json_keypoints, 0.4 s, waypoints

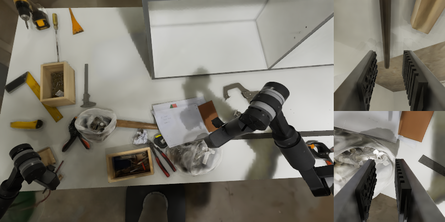R 464 -260 193, 0 0 -100, 51 -86 1, 17. L 288 427 35, -42 20 -88, -44 -90 1, 24. Camera 381 -52 870, 25 -3 -97, -1 -100 3
{"right": {"points": [463.5, -259.9, 313.4, 454.3, -244.5, 193.3, 473.3, -276.4, 193.5]}, "left": {"points": [339.0, 403.0, 140.8, 278.7, 407.5, 34.8, 298.1, 446.7, 34.5]}}

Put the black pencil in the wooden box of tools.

{"right": {"points": [463.4, -260.0, 313.1, 454.5, -245.2, 193.0, 472.8, -276.0, 193.2]}, "left": {"points": [338.9, 407.9, 127.7, 278.5, 413.8, 21.8, 298.5, 453.1, 21.8]}}
